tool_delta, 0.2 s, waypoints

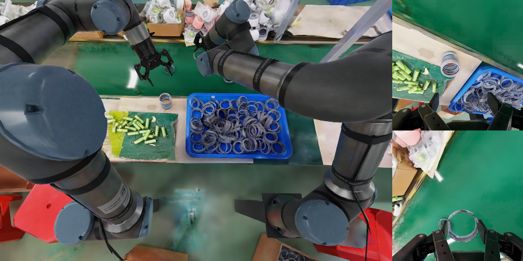R 20 636 652, -39 87 29, 65 48 -59, 57. L -144 588 461, 33 87 -36, 87 -14 47, 87. Camera 756, 0 93 37, 100 0 0

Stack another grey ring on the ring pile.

R446479454531496496460 L492514461487471488500
